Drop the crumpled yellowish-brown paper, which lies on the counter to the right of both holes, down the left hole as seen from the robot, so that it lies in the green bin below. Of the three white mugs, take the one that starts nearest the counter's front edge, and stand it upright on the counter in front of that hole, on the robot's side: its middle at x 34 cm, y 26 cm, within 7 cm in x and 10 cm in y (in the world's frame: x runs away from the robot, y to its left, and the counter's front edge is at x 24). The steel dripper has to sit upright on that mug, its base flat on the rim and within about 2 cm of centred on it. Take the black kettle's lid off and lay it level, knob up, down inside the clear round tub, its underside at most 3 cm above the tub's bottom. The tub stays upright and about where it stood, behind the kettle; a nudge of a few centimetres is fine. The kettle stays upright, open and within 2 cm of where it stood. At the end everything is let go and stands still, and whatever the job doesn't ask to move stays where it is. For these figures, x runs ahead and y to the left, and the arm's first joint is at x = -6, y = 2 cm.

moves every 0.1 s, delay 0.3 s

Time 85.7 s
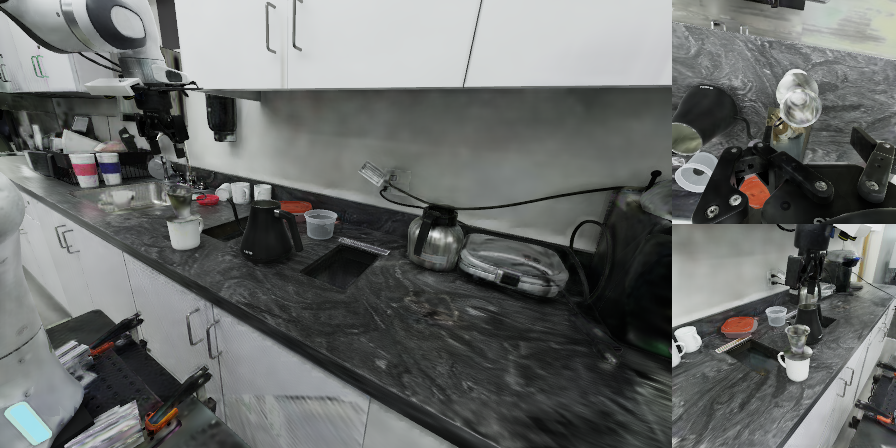C520 R390527425505599513408499540087e377443299

done
